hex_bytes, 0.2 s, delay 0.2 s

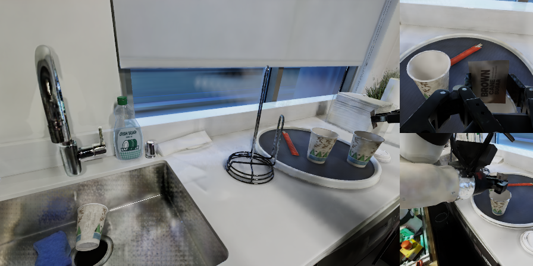R 599 190 605, -54 43 72, 80 0 60, 44. Camera 392, 2 41 91, 100 -5 0

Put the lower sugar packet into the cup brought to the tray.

77A802842800800800F43
